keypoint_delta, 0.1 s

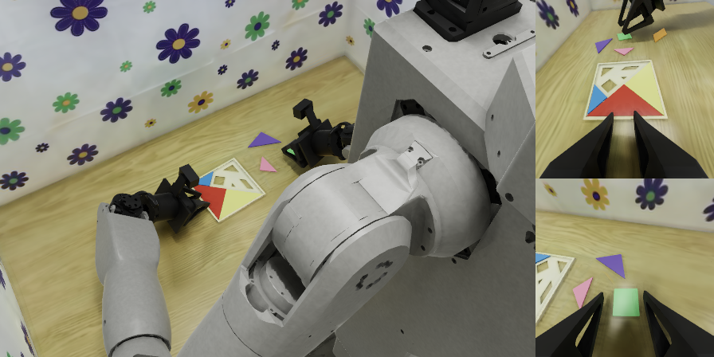R 64 1036 845, -62 61 49, 66 6 75, 59. L -148 1050 692, 64 56 52, 59 8 -81, 30. Camera 1068, 0 81 58, 100 0 0

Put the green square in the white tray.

R502501500497501498503502504 L500502499503500496497500503
